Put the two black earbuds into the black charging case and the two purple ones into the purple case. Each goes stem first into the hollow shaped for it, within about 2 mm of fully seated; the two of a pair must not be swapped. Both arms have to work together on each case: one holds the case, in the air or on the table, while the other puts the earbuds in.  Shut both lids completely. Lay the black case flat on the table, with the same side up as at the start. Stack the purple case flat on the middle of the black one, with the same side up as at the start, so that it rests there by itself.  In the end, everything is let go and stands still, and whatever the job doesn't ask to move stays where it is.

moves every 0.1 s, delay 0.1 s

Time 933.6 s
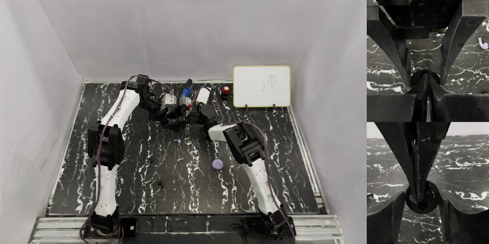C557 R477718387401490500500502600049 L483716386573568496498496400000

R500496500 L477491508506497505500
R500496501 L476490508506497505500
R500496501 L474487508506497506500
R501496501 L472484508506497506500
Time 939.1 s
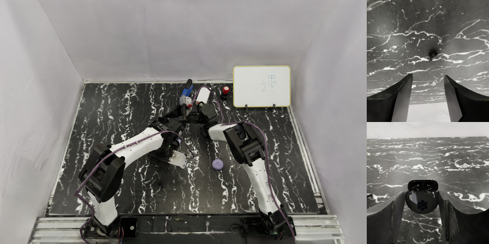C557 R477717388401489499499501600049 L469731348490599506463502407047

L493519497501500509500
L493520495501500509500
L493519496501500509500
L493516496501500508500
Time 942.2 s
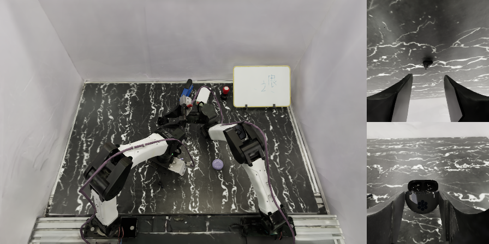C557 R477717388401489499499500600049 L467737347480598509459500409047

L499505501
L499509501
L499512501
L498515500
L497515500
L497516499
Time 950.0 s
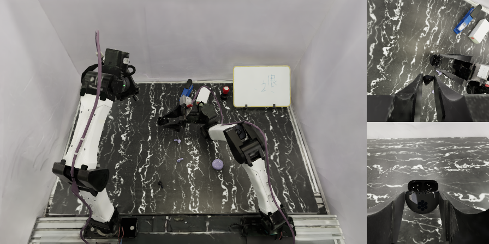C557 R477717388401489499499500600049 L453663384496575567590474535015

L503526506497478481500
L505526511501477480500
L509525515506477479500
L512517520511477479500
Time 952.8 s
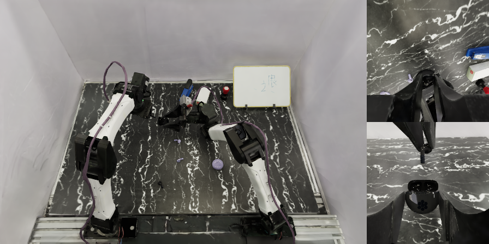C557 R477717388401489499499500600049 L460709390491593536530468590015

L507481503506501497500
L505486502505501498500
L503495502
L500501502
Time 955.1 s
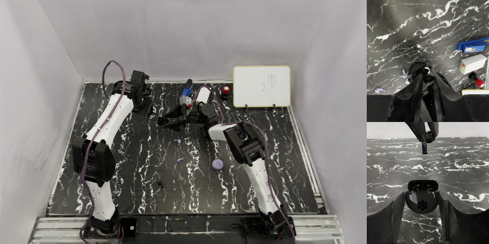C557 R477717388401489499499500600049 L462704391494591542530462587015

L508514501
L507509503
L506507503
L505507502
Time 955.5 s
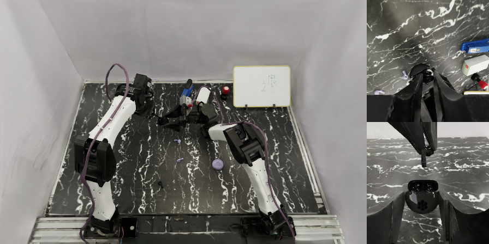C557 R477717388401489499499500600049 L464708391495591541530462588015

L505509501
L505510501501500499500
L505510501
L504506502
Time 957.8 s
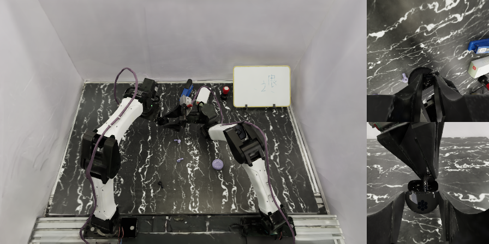C557 R477717388401489499499500600049 L470716391495592538531465588015

L501497503
L501496503
L500497503
L500497503
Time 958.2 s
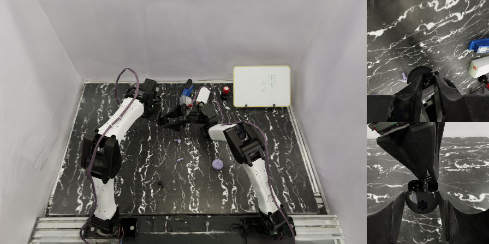C557 R477717388401489499499500600049 L470716391495592538531465588015

L499497503
L498497503
L498497502
L498497502
L498497502
L498497502
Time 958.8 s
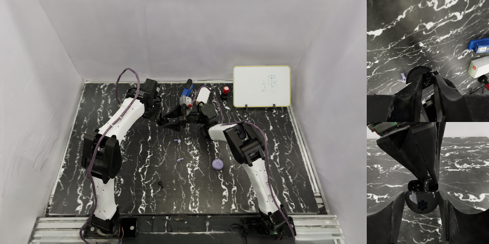C557 R477717388401489499499501600049 L471716391495592539531465588015

L498497501
L498497500
L499497500
L499498500
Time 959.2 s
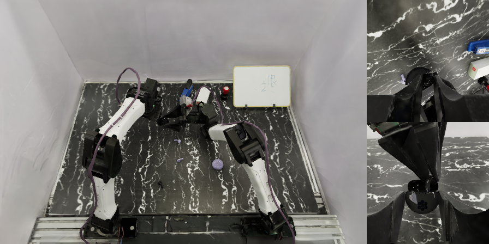C557 R477717388401489499499501600049 L470716392493592539532465588015

L500498500
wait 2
L501499499
L502499498
L503499497
L504498496
L504499496
L503499496
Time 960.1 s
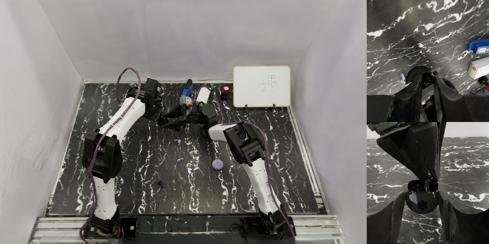C557 R477717388401489499499501600049 L471716391493592539532465588015

L502500497
L502501498
L502502498
L503504499
L504505499
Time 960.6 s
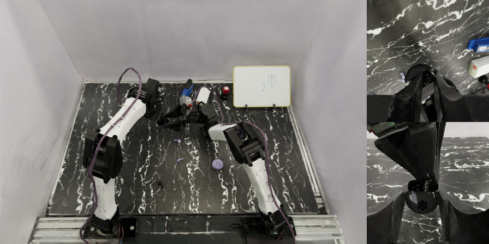C557 R477717388401489499499500600049 L472716391494592539532465588015

L504507500
L505508500
L505509500
L505509500
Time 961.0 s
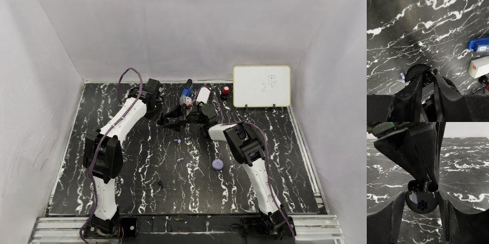C557 R477717388401489499499500600049 L472716391493592539532465588015

L505509500
L505509500
L505509500
L505509499
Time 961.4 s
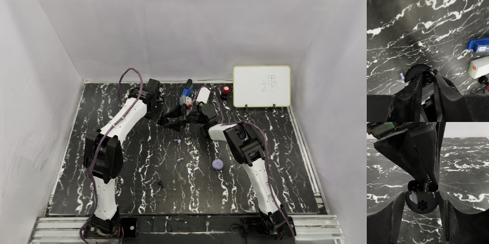C557 R477717388401489499499500600049 L472716391493591540532464588015

L503507499
L501504499
hold
hold
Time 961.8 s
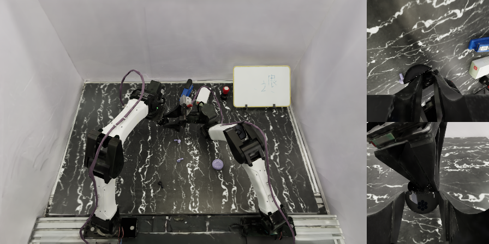C557 R477717388401489499499500600049 L473718391493591540532464588015

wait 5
L498501500499500500514
L497500501500499500507
L496500500499499500508
L496499500
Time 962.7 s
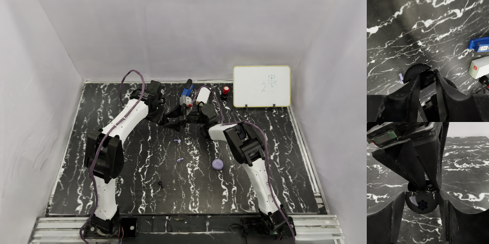C557 R477717388401489500500501600049 L474718391493591540532464588022

L494496500
L492493500
L488488500
L484482500
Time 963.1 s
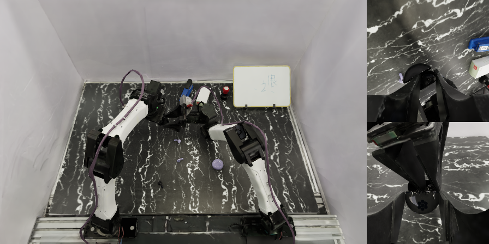C557 R477717388401489500500501600049 L474718391494592540531464588022

R515498498506503501490 L480478493497505501500
R530496497511507501490 L476474487494510501500
R534496497512508501490 L475474486494511502500
R541486500518510502490 L479476474492516502500
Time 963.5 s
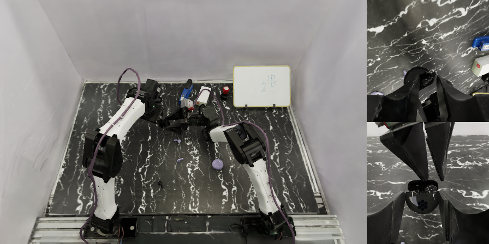C557 R480718385400490500500499600049 L471717390497594535533468589024

R543479501522512502490 L488479462492520501500
R534484498518510502490 L495480463493519500500
R515485496518510502490 L497482457494518500500
R498487497518509502490 L498486454494518500500
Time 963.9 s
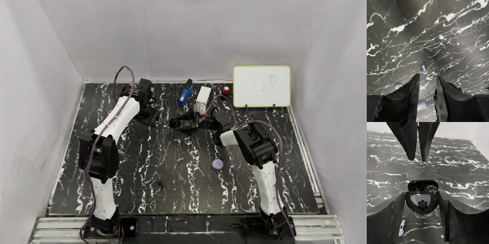C557 R491714383401488507509484598049 L468716382501597526545476586024

R488492493516510501490 L499493448492518500500
R481493492516510501490 L501495446492519499500
R475493492516511501490 L503496448493518499500
R475493496517512501490 L504497447493519499500
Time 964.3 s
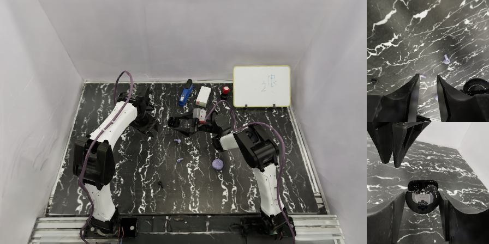C557 R490711381402485512516471594049 L467717371504598518555483582024

R485497501512510501490 L503493462496514499500
R494499505508508500490 L503495463496514499523
R501501507504506500490 L503497462496514499523
R503502506502505500490 L504502453494516499517
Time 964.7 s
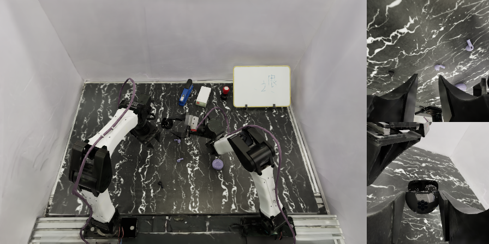C557 R482709378403482515522459589049 L468721358507599508566489575038

R502502504501503500490 L504498465497513498500
R502503503 L505499467497513498500
R502503502 L504501466497514497500
R501503501 L505506458495516498500
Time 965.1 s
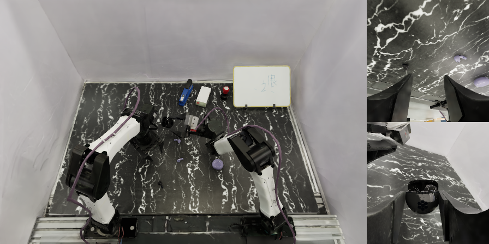C557 R482709380403482518524458587049 L470724346508600500573494568047

R501503501 L505502467496513498500
R501503500 L506503471496514497500
R500502500 L505504475496514497500
R500502500 L504508472495515497500
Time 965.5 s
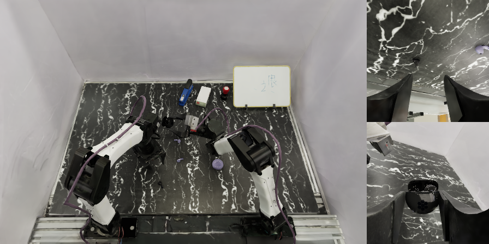C557 R483709380403482518525457587049 L472729336508599493580498559047

R500502500 L504505475496514497500
R500502500 L504505481497512497500
R500502500 L503505487497511497500
R500502500 L502505489497510498500
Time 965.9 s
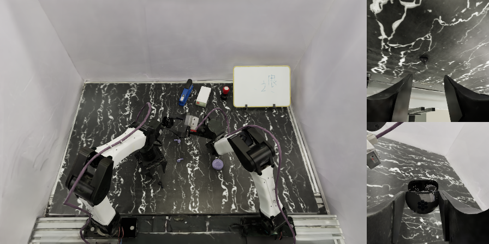C557 R483709380403482518525457587049 L473733329509599486586500551047

R500502500 L501505490497509499500
L501506490496508499500
L500505490496508499500
R500502500 L500505491496507499500
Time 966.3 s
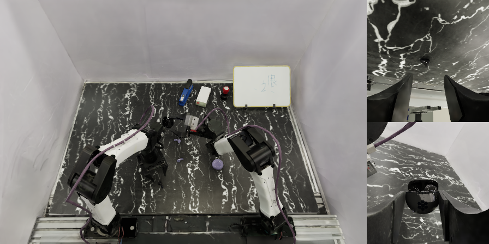C557 R483709380403482518525457587049 L474735327509598484589500546047

L500505491497507499500
L500503492497506499500
L499500493498505499500
L499497495498504499500
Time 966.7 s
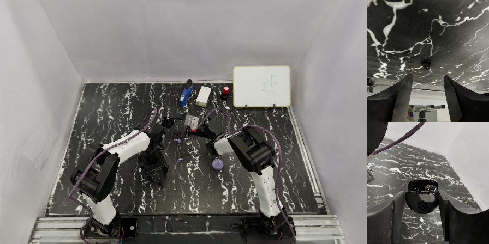C557 R483709380403482518525457587049 L474738326509598481590500543047

L499496495499504500500
L499496495499504500500
L498496495499504500500
L498496496499503500500
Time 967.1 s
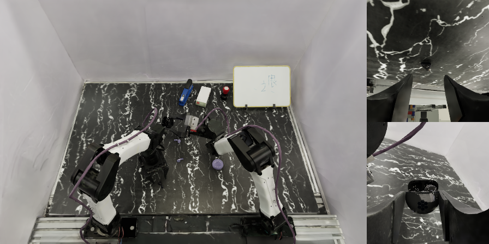C557 R483709380403482518525457587049 L474738326509598481591500541047

L498496496
L498496497
L499496498
L500497499
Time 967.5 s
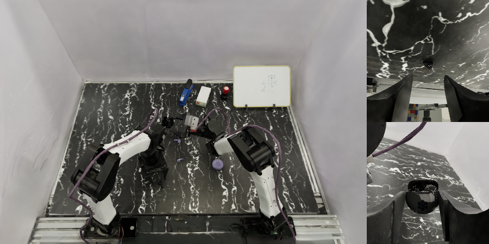C557 R483709380403482518525457587049 L474738325508598479592501539047

L501497501
L501498502
L501498502
L502498502
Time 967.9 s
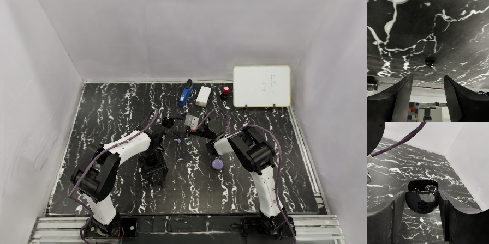C557 R483709380403482518525457587049 L473737324508597479592501539047

L501498502
L501498502
L501499502
L501500502
hold
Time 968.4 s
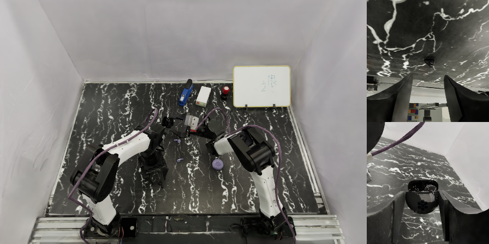C557 R483709380403482518525458587049 L473737324508598479592501539047

L501500502
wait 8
L500505501
L499509502
L499513502
L499516501
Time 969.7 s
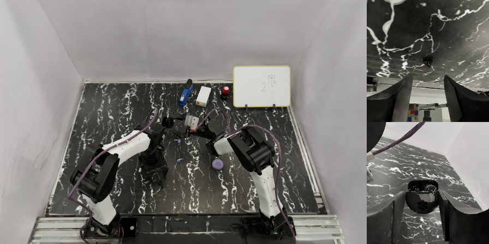C557 R483709380403482518525458587049 L474737325509598481592500539047

L498517498
L497518496
L496518494497500502500
L495517493497500502500
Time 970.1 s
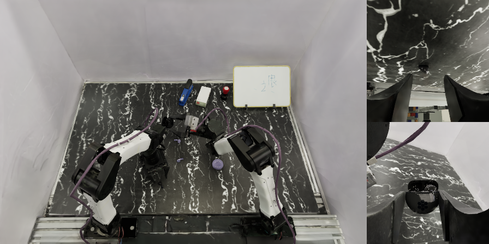C557 R483709380403482518525458587049 L475739327510598482592498539047

L495516492497500502500
L495516492497500502500
L495514492497500502500
L495512492497500502500
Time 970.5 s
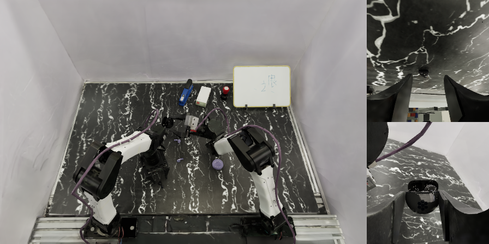C557 R483709380403482518524458587049 L475741327510598482592498539047

L495511492496500502500
L495510492496500502500
L495510491496500502500
L495509492497500502500
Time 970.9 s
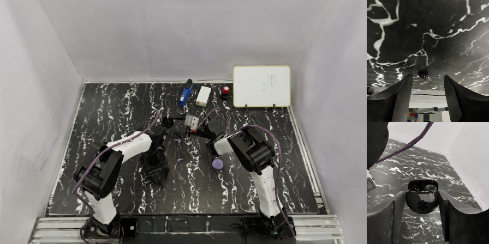C557 R483709380403482518524458587049 L475742327510598482592498539047

L495508492497500501500
L497505495
L499503498
L499501501
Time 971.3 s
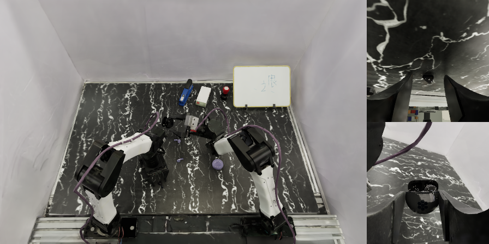C557 R483709380403482518524458587049 L474744325508597479592500539047

hold
hold
hold
L499500500500500500463
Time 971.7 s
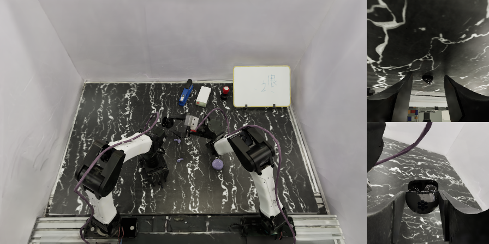C557 R483709380403482518524458587049 L474744325509597479592500539047

L499500500500500500463
L500500499500500500473
L500499500500500500495
L500499500500500500495
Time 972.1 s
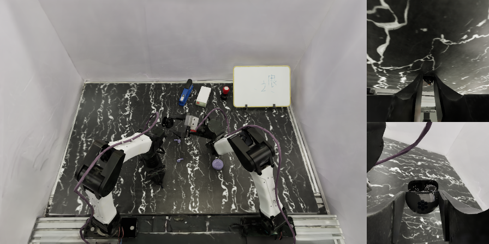C557 R483709380403482518525458587049 L474744325509597479592500539015

L500499500500500500495
R497501494500505499490 L495485503501495502505
R494502488499510498490 L490472506502490503500
R492503483499514498490 L487461509502487505500
R487496475500515498490 L483452515504485505500
R484485472503516499490 L480450520505484506500
R486480472504518500490 L474452519504483508500
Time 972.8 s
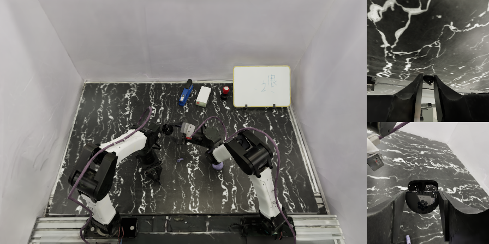C557 R481717374405488528531461587049 L471736327510598481588501548015

R492480483504515500490 L478465512502487507500
R493485482503516500490 L477466512502487508500
R493488480503517500490 L476465513502486508500
R491491472502518499490 L471459519503484508500
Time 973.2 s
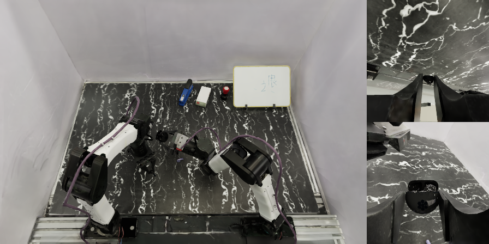C557 R476716366408490539539458582049 L465727332508598483581504559015

R491487476503514500490 L477466516504487507500
R491485474503515501490 L477469513503486508500
R493485475503517501490 L477471511502485508500
R494487473502519500490 L476470515503484508500
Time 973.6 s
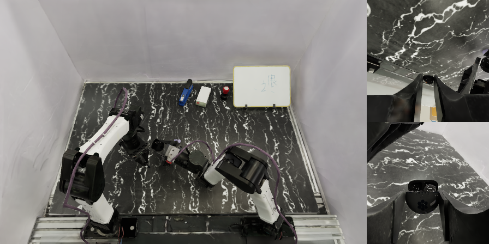C557 R472719356413493549547457577049 L459719337506599485573506569015

R491486468502518500490 L480476516504483509500
R493485472502517500490 L487485510503484509500
R499486481502518500490 L492491506502485509500
R501485488502517501490 L493493506502486508500
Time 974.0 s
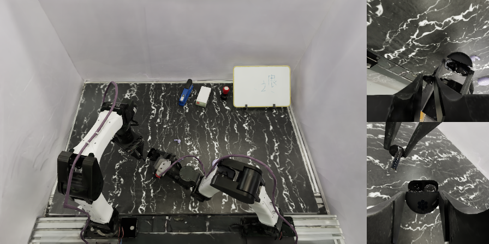C557 R467720345419495559554454571049 L454714342504599488562507578015

R500484492502514502490 L494493507503488507500
R498483493502512502490 L497494506503491506500
R496484493501511502490 L499495505503493505500
R496486492501510501490 L500497504503495505500
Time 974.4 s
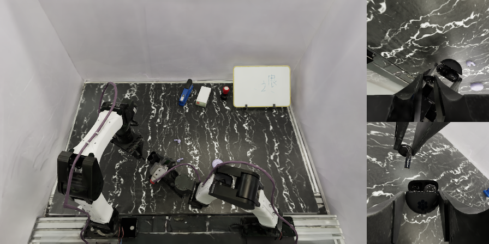C557 R467720342427496568562453563049 L453714342501599488554509583015

R495489491501510500490 L502498503503496504500
R495490491501509500490 L502499503503496504500
R495492491500509500490 L503501502503496504500
R496494493500507500490 L502501502503497504500
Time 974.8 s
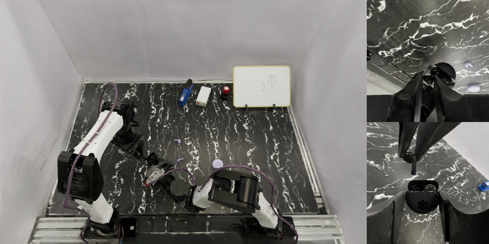C557 R466718340433495574567453557049 L454714342501599488552509585015

R497497495500505499490 L500500502503497504500
R498498497500503499490 L499499502503498504500
R498498497 L498498502503498504500
R496498496 L498498502503499504500
